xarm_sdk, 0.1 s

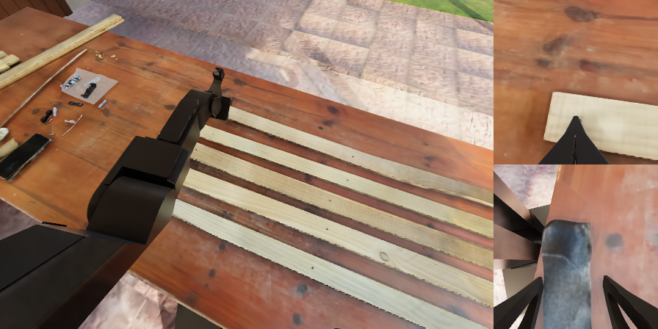R 113 -120 13, 14 55 -83, 97 -25 0, 62. L 747 106 23, 62 -20 -76, -30 -95 0, 0. Base. Camera 220 24 562, 50 0 -87, 0 -100 0
right.set_servo_cartesian([113.3, -120.0, 13.5, -179.9, -34.3, 75.7])
right.set_gripper_position(526)
left.set_servo_cartesian([746.7, 106.1, 22.9, 179.8, -40.4, -17.4])
left.set_gripper_position(0)
base.move(0.0, 0.0, 0.0)

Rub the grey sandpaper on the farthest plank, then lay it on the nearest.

right.set_servo_cartesian([112.1, -116.1, 7.6, -179.8, -34.5, 75.4])
right.set_gripper_position(530)
left.set_servo_cartesian([741.0, 106.2, 11.9, 179.8, -38.9, -17.8])
base.move(-0.2, 0.0, 0.0)
